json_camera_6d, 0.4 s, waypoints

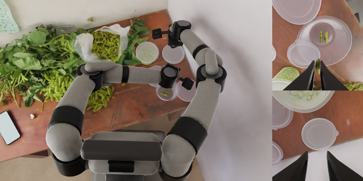R 182 -232 1184, 0 28 96, 3 -96 28, 33. L 144 -39 1133, -2 31 95, -45 85 -28, 10. Camera 1186, 1 -29 -96
{"right": {"position": [0.182, -0.232, 1.184], "rotation": [-0.999, -0.033, 0.008, 0.034, -0.958, 0.285], "gripper": 0.033}, "left": {"position": [0.144, -0.039, 1.133], "rotation": [0.895, 0.431, -0.119, -0.446, 0.849, -0.282], "gripper": 0.010}}

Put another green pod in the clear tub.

{"right": {"position": [0.183, -0.231, 1.184], "rotation": [-0.999, -0.033, 0.008, 0.034, -0.958, 0.285], "gripper": 0.034}, "left": {"position": [0.163, -0.025, 1.153], "rotation": [0.872, 0.473, -0.129, -0.490, 0.832, -0.262], "gripper": 0.009}}
